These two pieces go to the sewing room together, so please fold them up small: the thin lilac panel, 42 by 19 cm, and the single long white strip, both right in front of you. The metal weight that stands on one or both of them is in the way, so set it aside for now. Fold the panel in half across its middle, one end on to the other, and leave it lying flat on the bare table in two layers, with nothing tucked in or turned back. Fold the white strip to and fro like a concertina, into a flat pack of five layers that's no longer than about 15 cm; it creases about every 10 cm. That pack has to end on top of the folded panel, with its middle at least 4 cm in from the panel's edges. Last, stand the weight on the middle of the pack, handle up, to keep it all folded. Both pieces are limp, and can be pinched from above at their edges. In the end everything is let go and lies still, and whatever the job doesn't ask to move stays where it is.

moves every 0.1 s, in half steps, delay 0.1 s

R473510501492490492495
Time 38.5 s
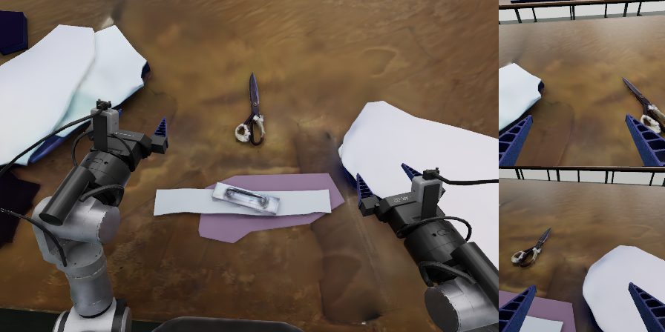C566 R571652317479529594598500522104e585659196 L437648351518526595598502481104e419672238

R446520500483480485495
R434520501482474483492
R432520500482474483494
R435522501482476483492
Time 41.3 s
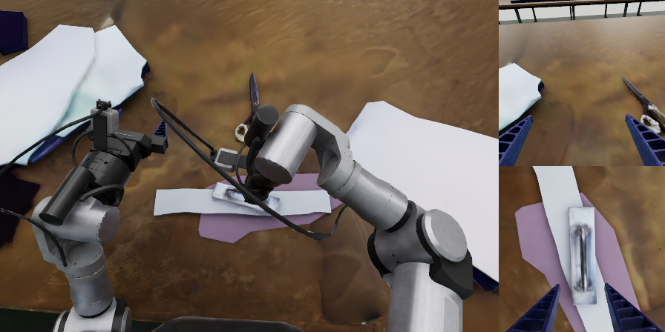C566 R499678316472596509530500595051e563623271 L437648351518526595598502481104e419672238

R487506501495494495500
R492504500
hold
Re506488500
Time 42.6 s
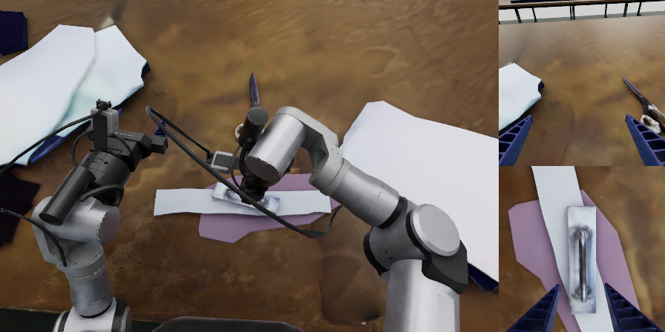C566 R497685317474596507528501596051e561623272 L437648351518526595598502481104e419672238

R494540500
R498522501
R496518499
R493520502
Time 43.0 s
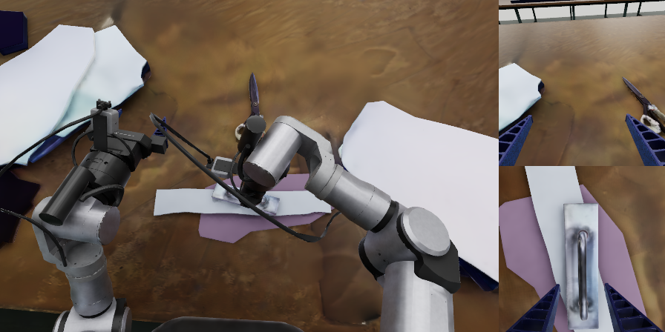C566 R497692317474596506528501596051e559626271 L437648351518526595598502481104e419672238

R494522498
R496518499
R496516501
R496514501
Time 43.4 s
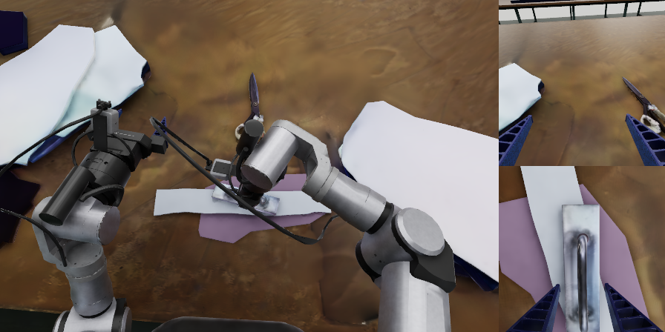C566 R496696317474596506528501596051e558628271 L437648351518526595598502481104e419672238

R496514501
R498514499
R498508499
hold
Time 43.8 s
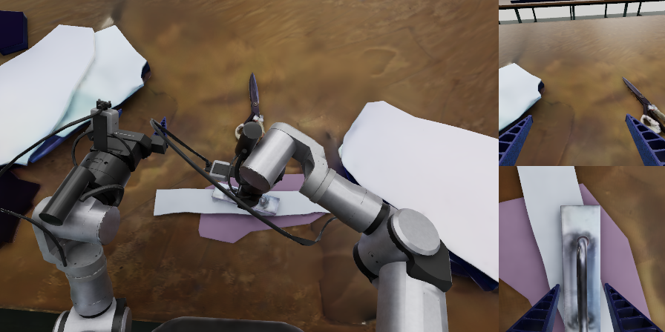C566 R495698317474596506528502596051e558629271 L437648351518526595598502481104e419672238

hold
hold
hold
R500500500502500499460
R500500500502500499460
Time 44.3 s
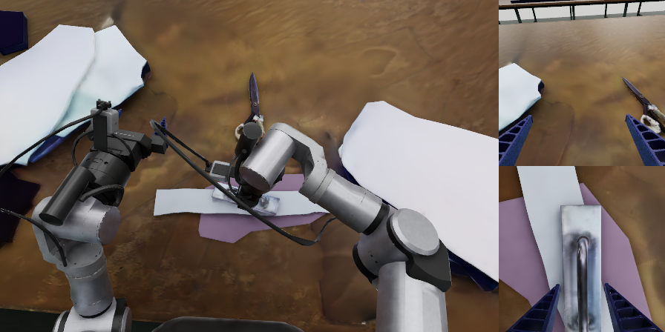C566 R495698318474596507529501596036e557629271 L437648351518526595598502481104e419672238

R499500498500500500464
R500500500500500500483
R500500500500500500492
R500500500500500500492
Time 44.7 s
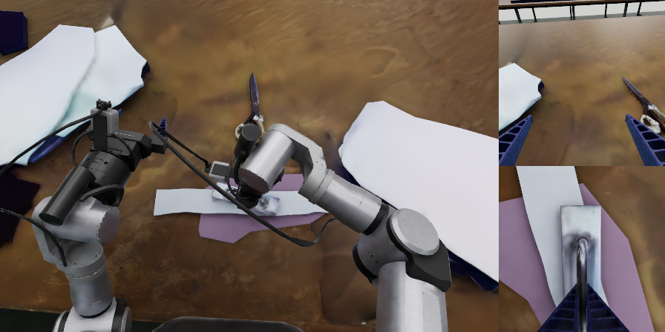C566 R495698317474596507528501596009e558628271 L437648351518526595598502481104e418672239

R500500500500500500492
R505474497 L496520484483498502491
R510448494500498500492 L494542469466494503491
R526448488501496502492 L493540465464494503485e464478532
R535460485505494504492 L495540465466494503490e456474534
R551484472502494501492 L493544465463494507486
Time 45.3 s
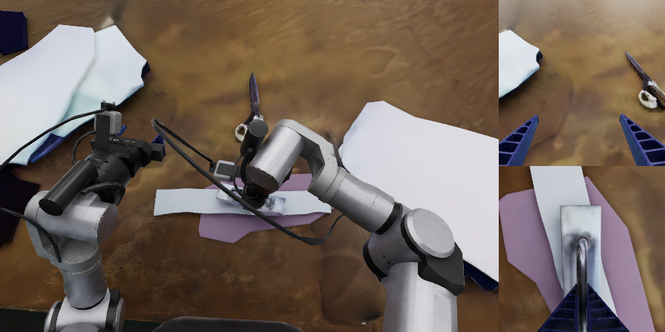C566 R500692314475597505527501596009e563626270 L435657345514547587599499485089e416669243

R550490468501494502492 L497544464462496504490
R547488471503494503492 L495544465464496503485e478472534
R549488472503494503492 L493546465464494503490e473470532
R547488471503494503492 L492548462462494504485
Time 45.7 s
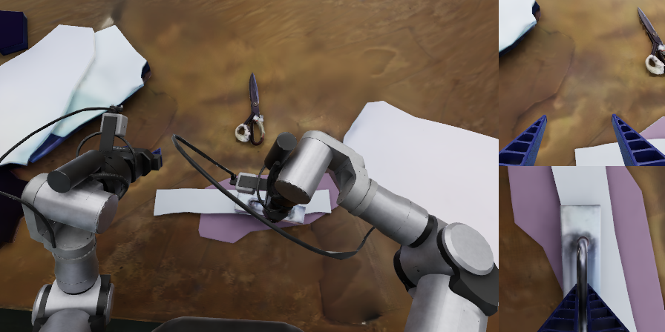C566 R514692306475597504522502597009e577626263 L434668336508572569599498490069e408661251

R549488474 L495546464462494504490
R549488474503496503492 L487546463461494508486e415418531
R549490474503494503492 L487548463461496506490e443426528
R549490472501494502492 L489546466463494507485
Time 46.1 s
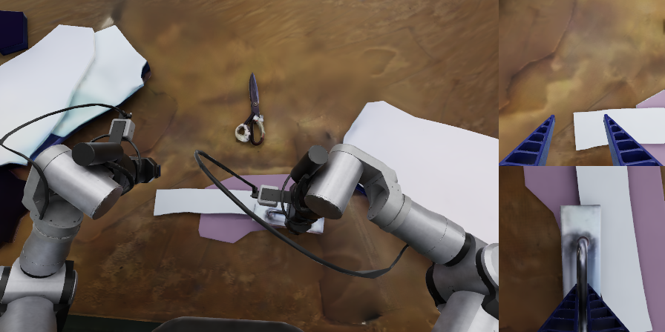C566 R524692300475597503520502598009e587624256 L433677328505588548600497494053e397650257

R549490472 L491546466463494507489
R551490474503496503492 L491546466462494504485
R551490474503494503492 L488544470462492504490
R551490472 L491550473468494504494e501472519
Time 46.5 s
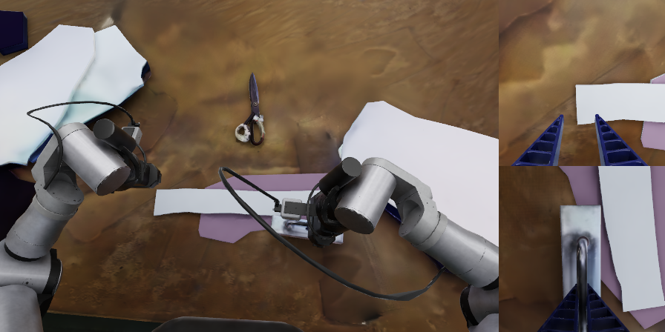C566 R537692292474597502515502599009e597620245 L432688320501598518600499499032e394641262

R553490473504496501492e535484447 L493558473477498502500
R553492473504494501492e531482446 L494564478479500502500
R551492472 L499568479477500500500
R551494474502496501492 L501540490487498501500e500484508
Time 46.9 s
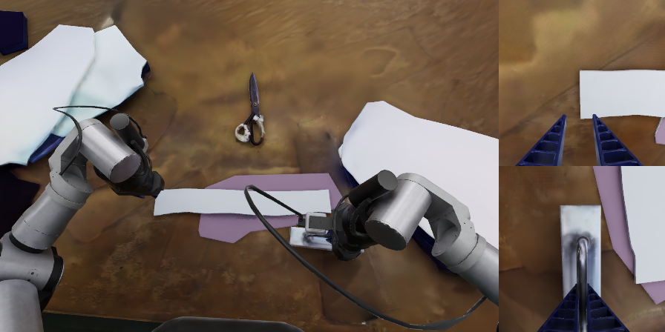C566 R549692285474596501513502599009e604616234 L431701315500600502600500500031e395639264

R545496479 L499512496e486470506
R530498489504498501492 L495498503
R513510497
R504518501
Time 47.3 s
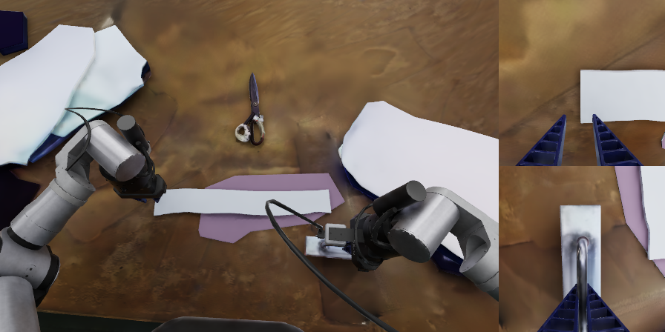C566 R556693281474597501511502599009e607611227 L430702314499600500600501501031e395636265

R504520501 Le488472505
R503516503 Le486466506
R503512505502498501492 L493500502
R500508506
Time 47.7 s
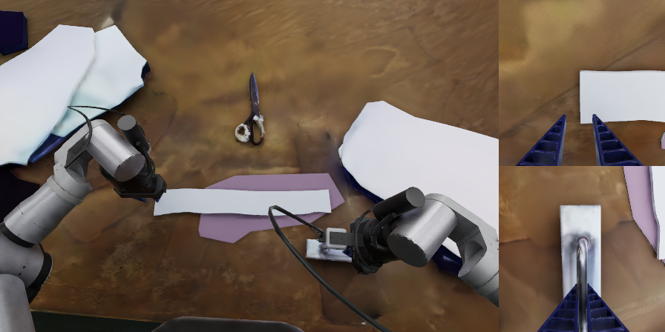C566 R557698280474596501510502600009e607613226 L431702315499600501600501500031e393633266

R498508506
R498508508 Le490470506
R498510508 Le488466507
R498506508 L495498503
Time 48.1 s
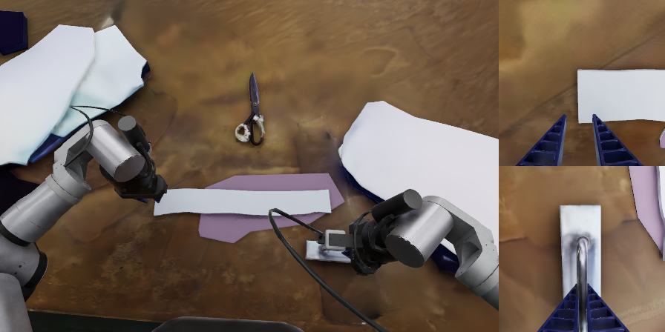C566 R557700280474596501509502600009e607614226 L431702315499600500600501500031e393631266

R498500508
R498500506
R498500506
R498500506
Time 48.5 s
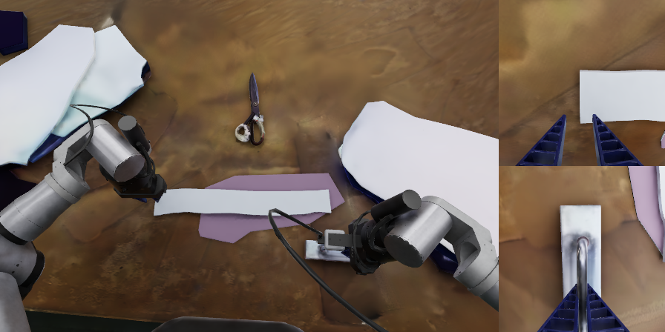C566 R557700280473596501509501600009e607614226 L430702315499600500600501500031e392630267

R499500504
R499500504
R499500504
hold
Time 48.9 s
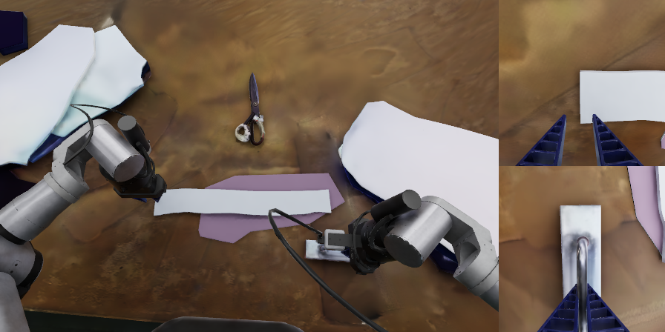C566 R557700280473596502509501600009e607614226 L430702315499600500600501501031e392629267

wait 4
L504506501
L505510504
L505512504
L505512504
L507512504e505492505
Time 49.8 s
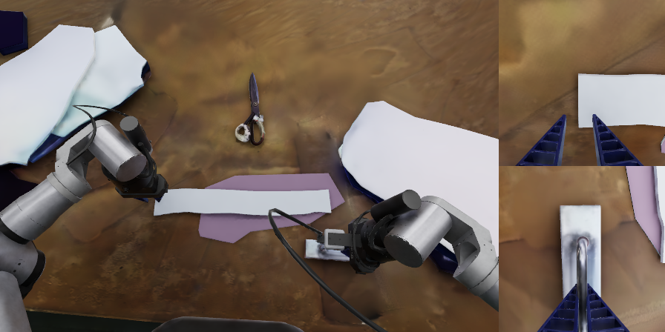C566 R557700281473596502509501600009e607614226 L431704315499600500600501501031e393630267

L505512504e504490507
L499510504
L500514500
L502512499
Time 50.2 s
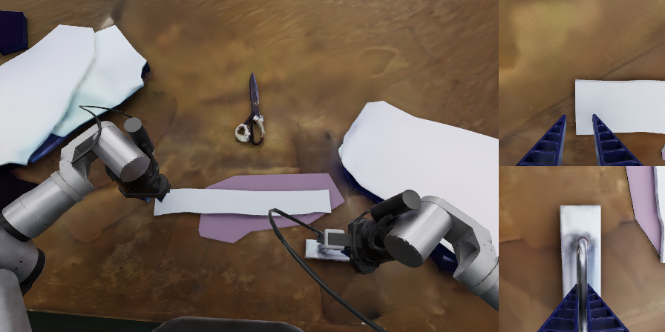C566 R557700281473596502509501600009e607614226 L432706316499600500600501501031e394629268

L501512498
L500514500
L501514498
L501514498
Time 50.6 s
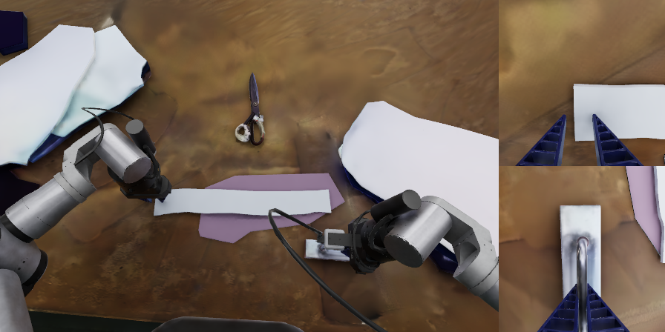C566 R557700281473596502509501600009e607614226 L432708316499600500600501501031e394630268

L500500500
L500500500
hold
hold
L501502498500500500469
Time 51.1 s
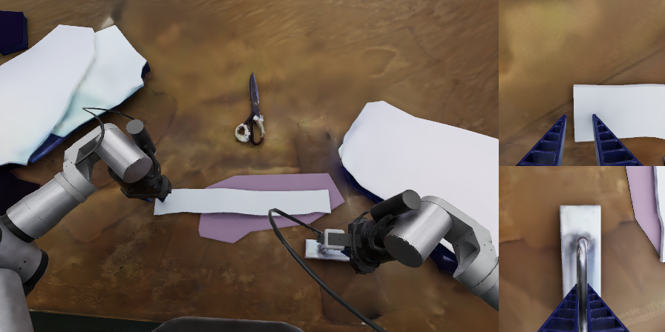C566 R557700281473596502509501600009e607614226 L432708317499600500600501501031e395630268

L501502498500500500469
L499502498500500500483
L501502498500500500491
L501502498500500500491
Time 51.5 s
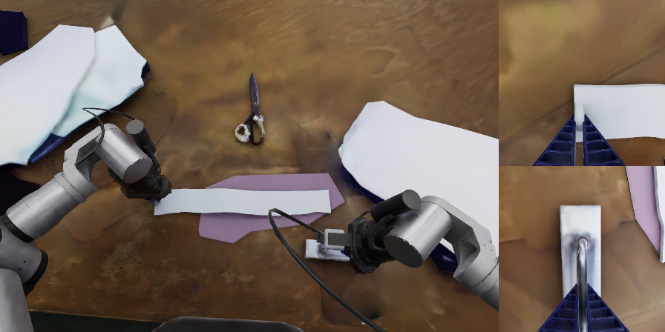C566 R557700281473596502509501600009e607614226 L432708317499600501600501501009e394630268

L500502500500500500491
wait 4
R500500500500500500522
R500500500500500500522
R501500498498500499515
hold
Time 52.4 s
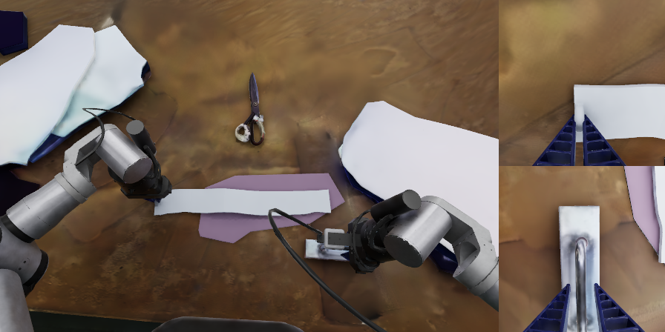C566 R557700281473596502509501600029e607614226 L432709316499600501600501501009e394630268

hold
hold
hold
R501454504 L506456500
R502408509 L513412499
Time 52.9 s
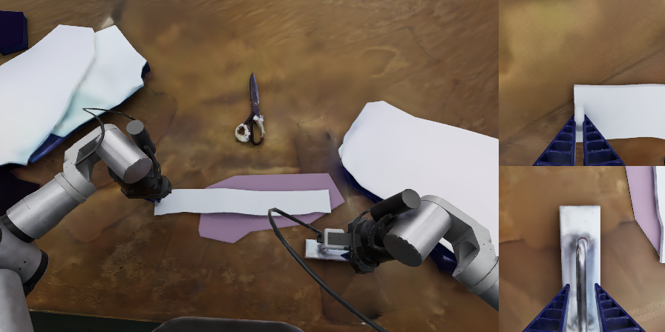C566 R557697280473596500510503599029e607613227 L432707315499600499600501501009e394628268

R505430528502512499500 L514398508
R503476534501522496500 L511414505501500496491
R503494534499524498500 L506424502
R503496536499524498500 L502422501501498496491e487444503
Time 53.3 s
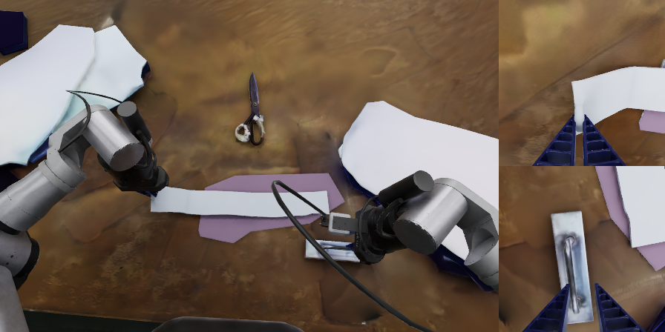C566 R558688286475597504523502597029e606611230 L434689315501600499600500501009e393621269

R504500538499524496500 L501422498502498492491e480440497
R504500540499524498500 L496422501504496493491
R504498540499524498500 L497424495502496492491
R505500541499524498500 L497422495502498492491
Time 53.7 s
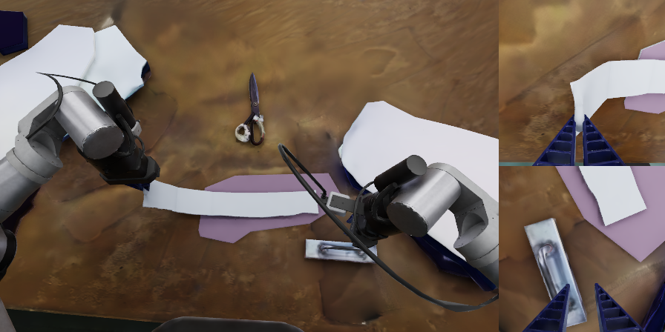C566 R559688294478597507541503591029e603614235 L434674314506600499600494504009e390611268

R504500538499524498500 L495422496502496492491e483446487
R506500539499526496500 L495422495502496492491e483440485
R504500540499524496500 L492424498504496493491
R504500538499524498500 L495426495502496492491
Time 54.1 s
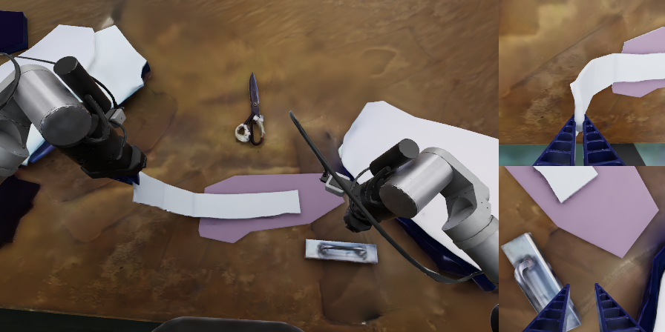C566 R559688302482598509557503582029e600617241 L433659312512599500599488506009e387602266

R504502538499526498500 L495422495502496492491
R505504536499524498500 L497422495503496490491e492452483
R505504536499524498500 L495422495503496490491e493448481
R507514537497524497500 L493424496505494491491
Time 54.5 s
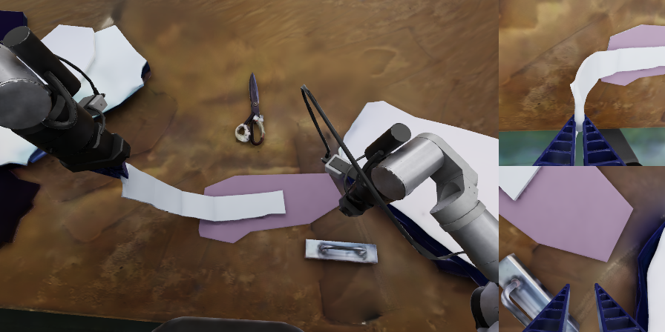C566 R560689309485598511570503571029e596619246 L433646311518598500598482509009e385596264

R505524536497524497500 L494424492504494486491
R505528535499526498500 L494424492504492485491
R505530535499524496500 L494422492505492481491
R503532534499522496500 L494422490506492479491e481464464
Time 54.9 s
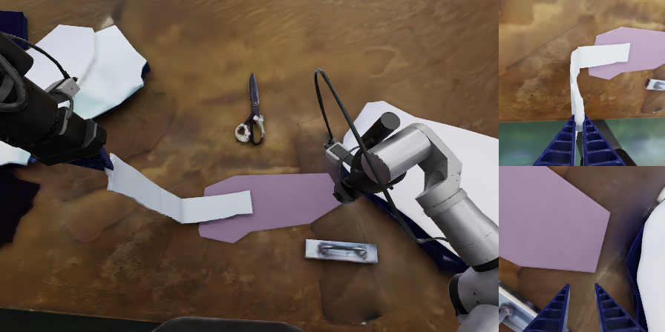C566 R561694317490599512583502555029e590622253 L432629309530595504594470514009e383589259

R501534534499522498500 L492424490508492479491e479464461
R506534533499524498500 L489426493508490479491
R506532533499524498500 L492424492506490479491
R504532532499524498500 L492422490506490479491
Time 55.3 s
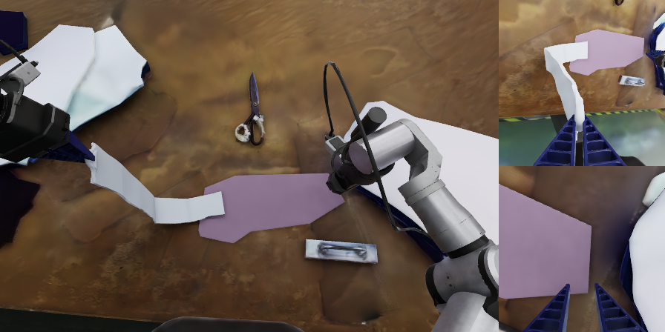C566 R562701324494599512592501540029e584625258 L430615307543590509588456519009e379584252

R503518519498514499500 L495422488508492479491
R503506505 L493424488508492479491
L493428488506492479491
L496452493504494486491
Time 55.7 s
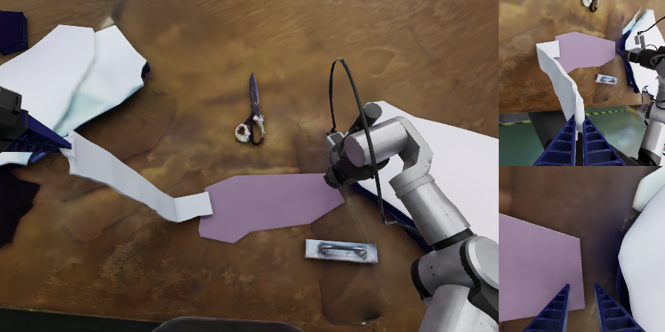C566 R563704326495599512594501534029e581627260 L429600304556582516578442522009e377582248

L497462495503496490491
L498460493503496488491e497484481
L496460493505496489491e496484478
L495470495504496493491
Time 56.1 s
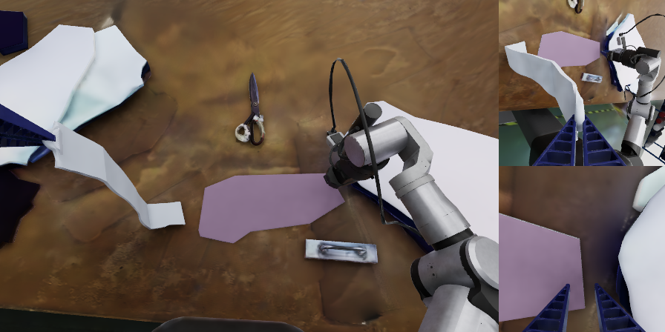C566 R563704326495599512594501534029e581627260 L428593303561577519573436524009e377580246

L500474494502498494491
L499476496502498494491
L499478496504500495491
L499480496504500495491
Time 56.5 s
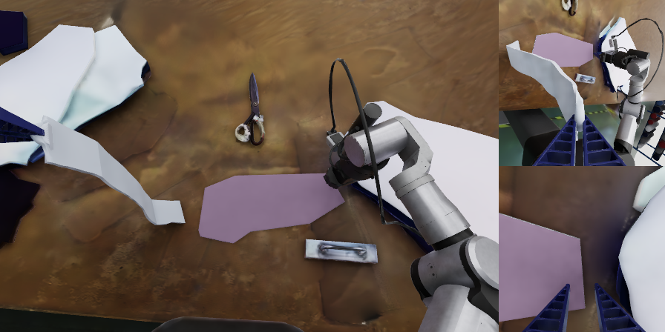C566 R562704326495599512594501534029e581627260 L428590303563575520571433524009e377579245

L500480494504498495491
L500480494
L499484496
L501492496
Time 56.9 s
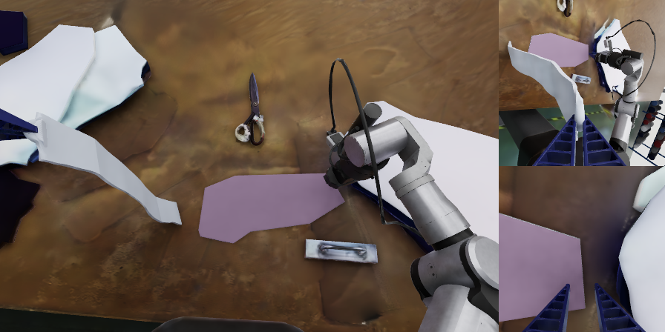C566 R562704326495599512594501534029e581627260 L428587303565573522569432525009e376579244

L501494498e498492491
L501494498e498492491
L499494498
L501494498
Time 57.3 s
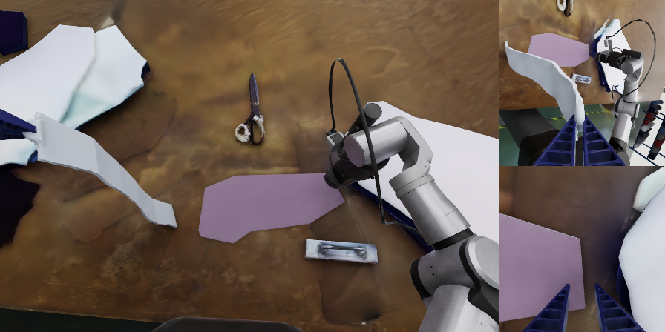C566 R562704326495599512594501534029e581627260 L428587302565573522569432524009e377578243

hold
hold
hold
hold
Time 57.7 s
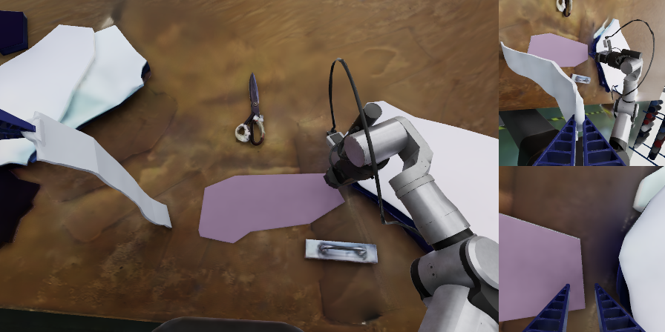C566 R562704326495599512594501534029e581627260 L428587302565573522569432524009e377578243

hold
hold
hold
hold
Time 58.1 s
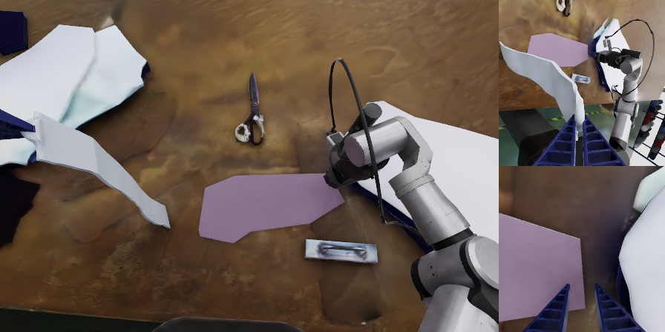C566 R562704326495599512594501534029e581627260 L428587302565573522569432524009e377578243

hold
hold
hold
hold
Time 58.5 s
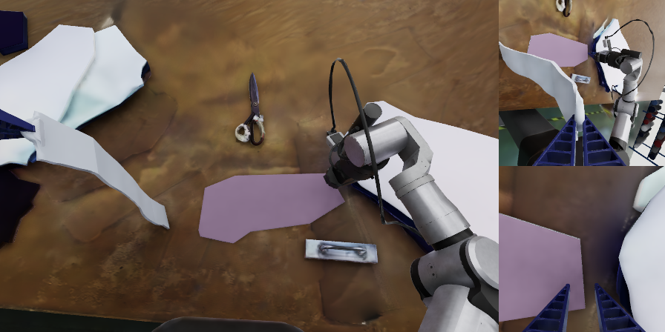C566 R562704326495599512594501534029e581627260 L428586302565573522569432524009e377578243

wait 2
R499504498
R497510495500498500500
R499510498
R501510496
R501512496
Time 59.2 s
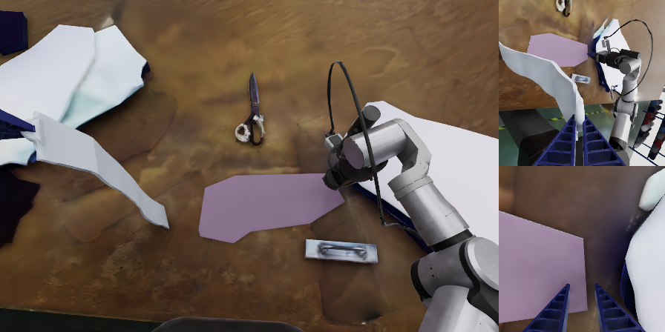C566 R562705325494599512594502535029e581627260 L428586302565573522569432524009e377578243

R501512496501498498500
R501512498
R501514498
R502510499
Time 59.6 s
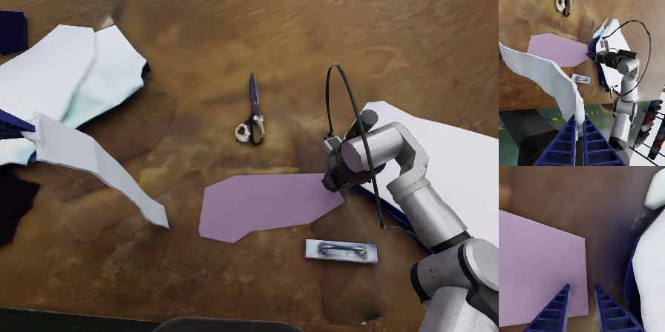C566 R561708325494599512593501536029e581628259 L428586302565573522569432524009e377578243

R502510499
R500500500
R500500500
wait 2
R502502499500500500471
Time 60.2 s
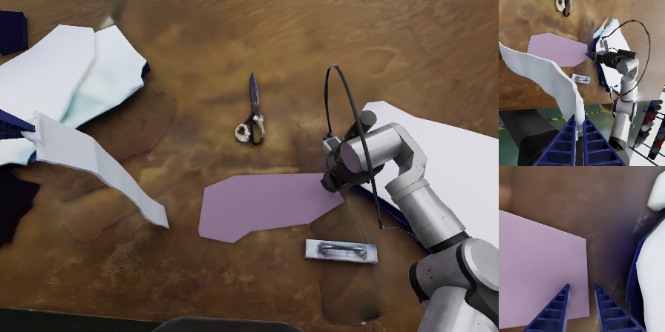C566 R561708325494599512593501536029e581629259 L428586302565573522569432524009e377578243

R502502499500500500471
R502502499500500500484
R501502498500500500492
R501502498500500500492
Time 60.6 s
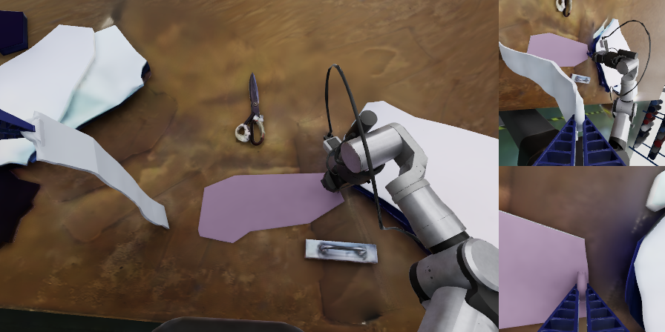C566 R561708325494599513593501536009e581629259 L428586302565573522569432524009e377578243

R501502498500500500492
hold
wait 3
R502468501496500499492
R502436501493502496492
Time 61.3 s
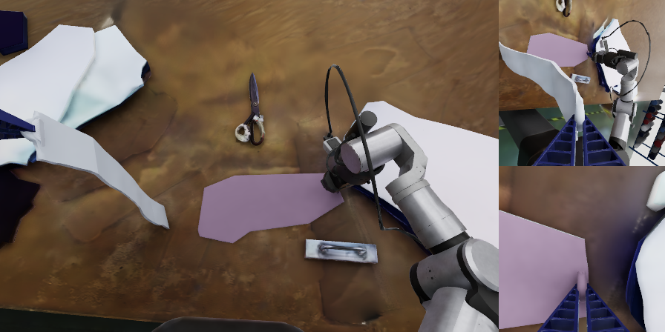C566 R561707324494599511593501536009e581628259 L428586302565573522569432524009e377578243

R507414512495502496492
R509414513495502496492
R519416513497504495492
R523418515499504496492
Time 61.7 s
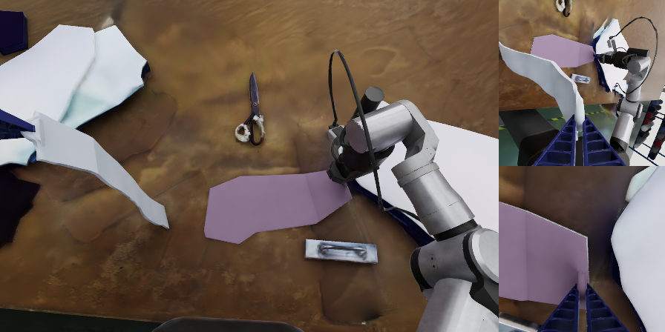C566 R564691325498600505594500535009e579620263 L428586302565573522569432524009e377578243

R529420514499504496492
R529420514499504496492
R518450511
R504482507e499480502
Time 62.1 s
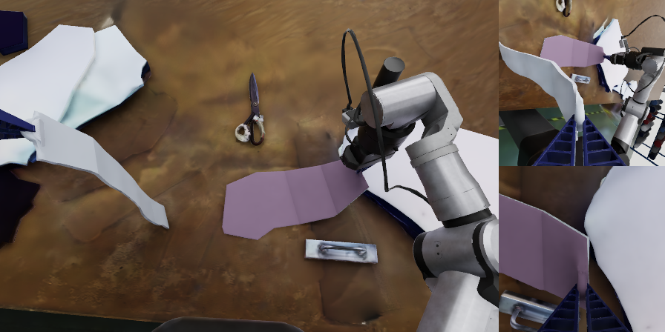C566 R569677326502600504595497532009e577613266 L428586302565573522569432524009e377578243

R499496504e500488500
R503492505
R499494504
R499494504
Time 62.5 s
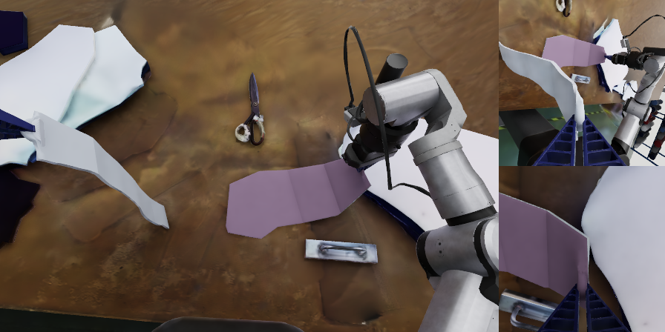C566 R569677326502600503595497532009e577611266 L428586302565573522569432524009e377578243

R499496504
R499496504
hold
hold
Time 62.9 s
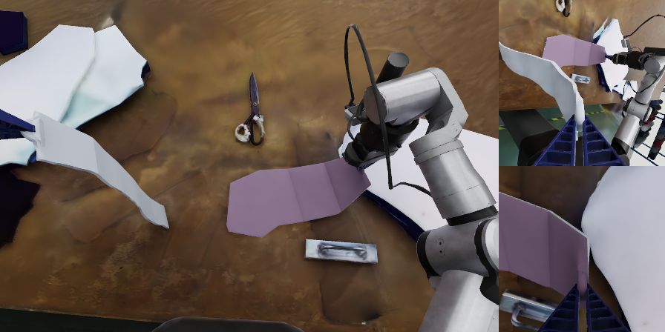C566 R569677327502600504595497532009e577611266 L428586302565573522569432524009e377578243

hold
R476460496499500498492
R453418489
R432416492501500496492
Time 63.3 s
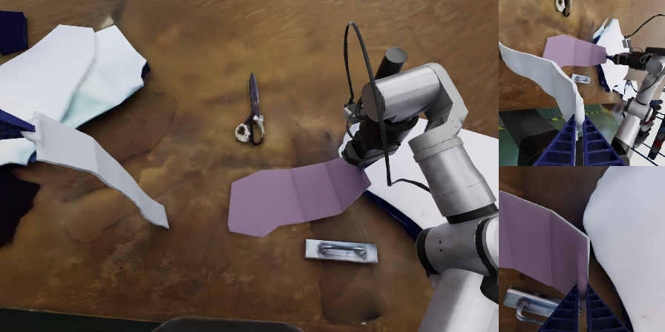C566 R567672326503600503595497531009e576609267 L428586302565573522569432524009e377578243

R432434490500504494492
R433454486497502495492e470458512
R439462488499502496492e473458509
R445470487500504494492
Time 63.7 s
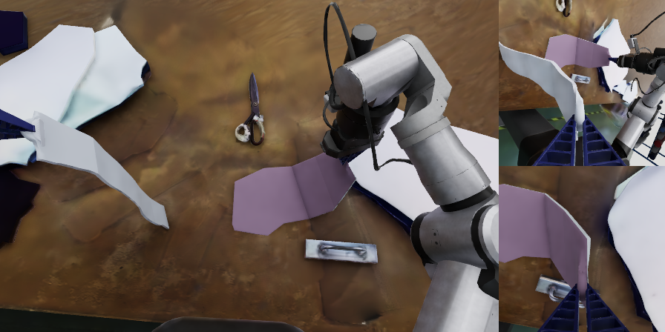C566 R551658323506600502596493528009e569600269 L428586302565573522569432524009e377578243

R438474485500504494492
R436480485500502494492
R437484487499502496492
R436490485499504496492
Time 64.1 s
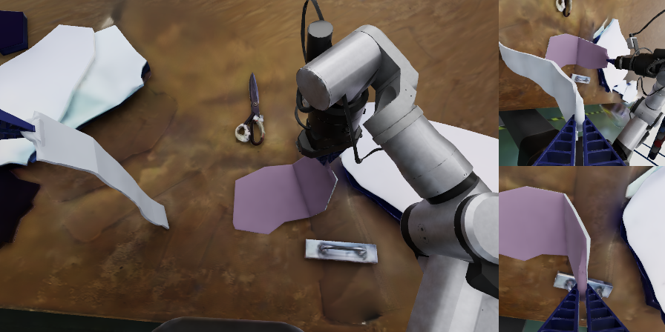C566 R540654321510600502596490525009e563596271 L428586302565573522569432524009e377578243

R436494485500504494492
R434500484502502494492
R434506484501504496492
R436512485501504496492e456480502
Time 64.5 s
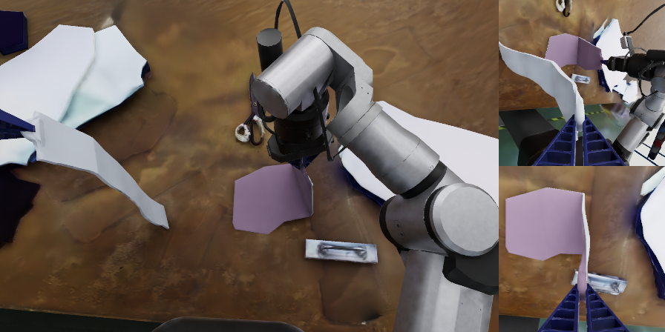C566 R526653318513599502597487521009e554594273 L428586302565573522569432524009e377578243

R436516485501504496492e454478502
R445518489504504493492
R442524486504504495492
R442530486503504497492
